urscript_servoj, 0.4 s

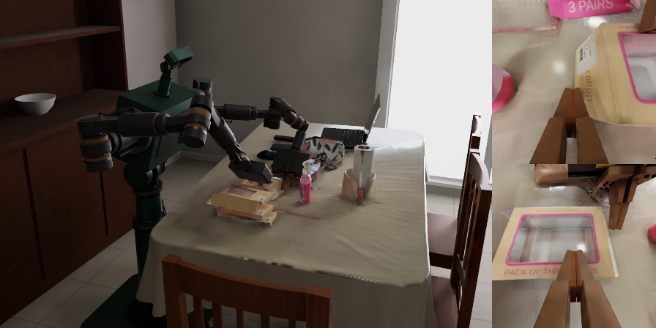R joints 23 93 133 86 -37 -2 -39, 382 91 62, 14 70 -70, 98 -19 0, 0. L joints -9 59 -1 -89 -117 55 51, 459 146 34, -9 -70 -71, -99 14 0, 0. Camera 961 -1679 819, -32 88 -34, 94 34 0
servoj([0.3987, 1.6178, 2.3197, 1.5034, -0.6477, -0.0427, -0.6851]) # right
rq_move(255) # right
servoj([-0.1589, 1.0211, -0.0259, -1.5609, -2.0352, 0.9528, 0.8921]) # left
rq_move(255) # left

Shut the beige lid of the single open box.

servoj([-0.1369, 1.0088, -0.0265, -1.5864, -2.0386, 0.9666, 0.9437]) # left
